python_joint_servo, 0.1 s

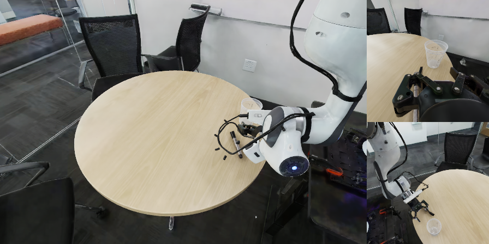R joints 23 43 1 -136 -89 116 -3, 408 -38 78, 34 -83 -45, -92 -38 1, 88. Camera 433 590 636, 31 -64 -70, -90 -44 1
arm.servo_j([0.396, 0.758, 0.011, -2.376, -1.546, 2.029, -0.047])
arm.gripper.move(0.088)

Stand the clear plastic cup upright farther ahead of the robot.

arm.servo_j([0.379, 0.750, 0.003, -2.386, -1.573, 2.060, -0.034])
arm.gripper.move(0.089)
